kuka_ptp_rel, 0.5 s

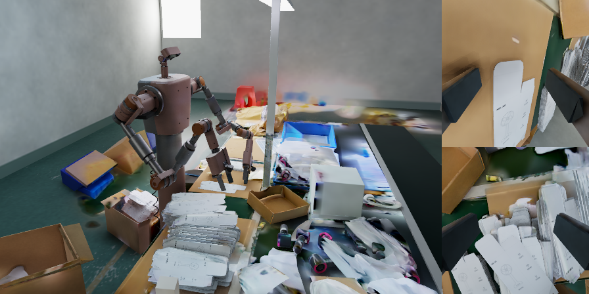R joints 135 -80 -86 -101 7 127 0, 505 -386 230, 34 -2 -94, -7 -100 -1, 78. L joints -113 -75 146 -93 -50 56 -57, 468 61 44, 10 -68 -73, 11 -72 68, 70. Camera 944 -1676 907, -32 88 -34, 94 34 0

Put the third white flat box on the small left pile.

L: PTP_REL {A1 8.24, A2 -4.73, A3 -1.27, A4 -8.75, A5 11.13, A6 -3.05, A7 -7.66}
L: GRIP(77.8)
